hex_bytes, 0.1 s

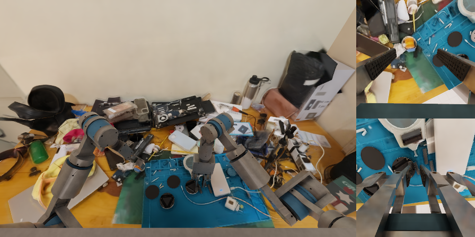R 97 716 334, 1 100 0, 100 -1 -9, 21. L -207 646 404, 14 97 22, 87 -1 -50, 93. Base. Camera 766, 0 67 74, 100 1 0

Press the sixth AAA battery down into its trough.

7E37FB8128077F97F9C4B800800800800800800017800800800
